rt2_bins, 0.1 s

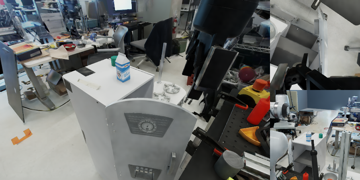R 393 208 107, 11 7 -99, -57 82 0, 87. Camera 303 462 267, 58 -57 -58, -70 -71 0

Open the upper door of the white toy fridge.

0 128 128 128 128 128 128 0
